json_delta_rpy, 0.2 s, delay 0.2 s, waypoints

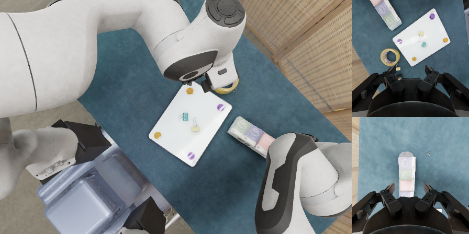R 634 -291 137, 0 1 -100, -94 -33 0, 85. L 566 81 194, -2 -4 -100, -96 28 1, 85. Camera 376 -20 841, 7 8 -99, 78 -62 0

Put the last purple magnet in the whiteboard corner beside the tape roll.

{"right": {"position": {"x": 0.0, "y": 0.0, "z": -0.1}, "rotation": {"roll": -0.3, "pitch": 0.0, "yaw": -0.2}}, "left": {"position": {"x": 2.0, "y": -0.3, "z": -0.4}, "rotation": {"roll": -0.3, "pitch": -0.3, "yaw": -0.1}, "grip": 0.99}}
